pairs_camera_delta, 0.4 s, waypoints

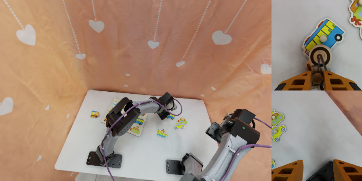R 400 229 603, 23 40 89, 70 56 -43, 34. L 205 167 848, 41 40 82, 42 72 -56, 11. Camera 811, 3 -63 -78

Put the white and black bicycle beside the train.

R: position x=+0 y=+0 z=+0 grip=+1 | L: position x=-180 y=-84 z=+64 rotation rx=-2.1 ry=-28.3 rz=-31.6 grip=-11
